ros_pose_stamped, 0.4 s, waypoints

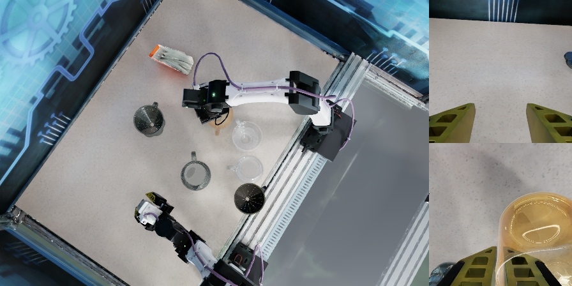R 357 -98 77, 7 12 -99, -54 -83 -14, 5. L 378 269 87, 90 -9 -42, -6 -99 9, 51. Camera 191 149 1394, 7 -14 -99, -84 -54 1
right_pose: {position: {x: 0.3574, y: -0.0985, z: 0.0773}, orientation: {x: -0.956, y: 0.286, z: -0.016, w: 0.066}}
right_gripper: {position: 0.0051}
left_pose: {position: {x: 0.3781, y: 0.2687, z: 0.0868}, orientation: {x: 0.843, y: -0.003, z: 0.535, w: 0.053}}
left_gripper: {position: 0.0513}

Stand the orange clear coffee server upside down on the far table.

right_pose: {position: {x: 0.3609, y: -0.0942, z: 0.1878}, orientation: {x: -0.951, y: 0.288, z: -0.041, w: 0.108}}
right_gripper: {position: 0.0000}
left_pose: {position: {x: 0.3803, y: 0.2437, z: 0.1644}, orientation: {x: 0.865, y: 0.026, z: 0.483, w: 0.132}}
left_gripper: {position: 0.0476}
